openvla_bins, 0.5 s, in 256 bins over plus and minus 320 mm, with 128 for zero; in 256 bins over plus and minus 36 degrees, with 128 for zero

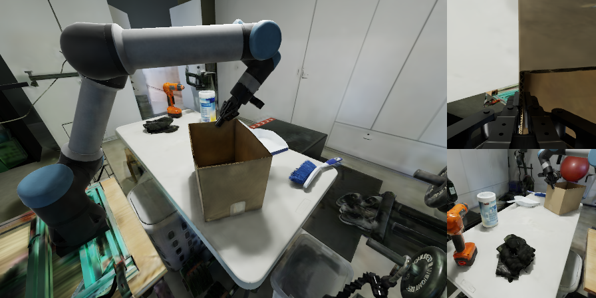R -15 -103 617, -61 75 26, 27 51 -82, 4. Camera 447, -2 -85 -53

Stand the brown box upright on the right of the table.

129 127 127 128 128 128 174
